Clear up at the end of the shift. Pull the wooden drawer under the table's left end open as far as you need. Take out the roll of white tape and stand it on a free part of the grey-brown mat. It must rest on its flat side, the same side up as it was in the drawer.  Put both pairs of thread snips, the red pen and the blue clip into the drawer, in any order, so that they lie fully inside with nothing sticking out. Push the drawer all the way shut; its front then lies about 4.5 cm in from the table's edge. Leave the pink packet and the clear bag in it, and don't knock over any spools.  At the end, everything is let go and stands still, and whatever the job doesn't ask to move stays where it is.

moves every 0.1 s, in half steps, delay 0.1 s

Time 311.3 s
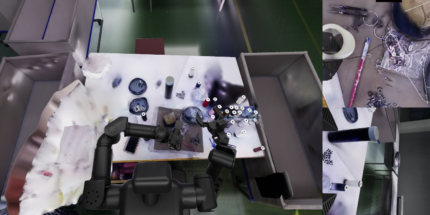C567 R565753359469526591595501532108e564783237 L526806308507600498595493470013e433727305

L510512500
L508516501
L507518499
L507518499
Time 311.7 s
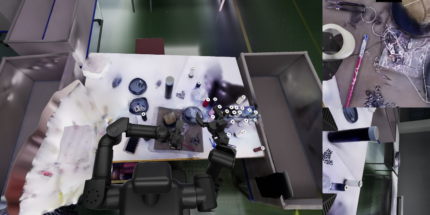C567 R565753359469526591595501532108e564783237 L527809309507600498595492470013e434729304

L504512499
L502506499
L502502496e500512497
L502502496e500512497
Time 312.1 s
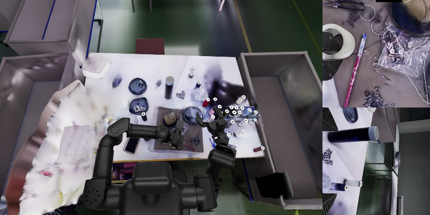C567 R565753359469526591595501532108e564783237 L528810309507600499595493470013e435730304

L502502496
hold
hold
hold
R493518485492490496491 L500500500500500500519
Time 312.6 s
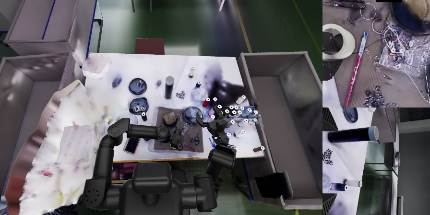C567 R565753359469526591595501532108e567783237 L528810308507600498595492470013e435731304

R485534471482482494491 L498500501500500500519
R489546463476478489481 L497478502500500500517
R485548458474474487485 L495458504500500500508
R487550457476474486479 L490440503
